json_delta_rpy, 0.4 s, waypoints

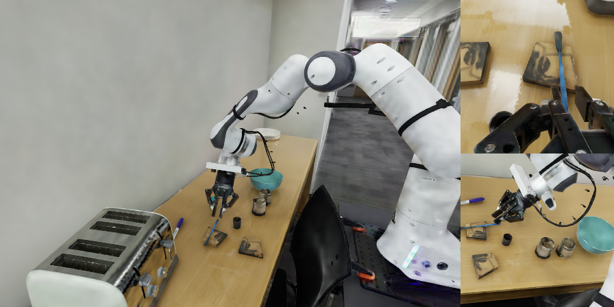R 597 30 60, -11 67 -73, 99 16 0, 24. Camera 240 706 607, 39 -85 -37, -90 -43 2

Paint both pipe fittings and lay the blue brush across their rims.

{"arm": {"position": {"x": 3.4, "y": 11.5, "z": -36.4}, "rotation": {"roll": 2.1, "pitch": 0.4, "yaw": 1.0}, "grip": 0.27}}
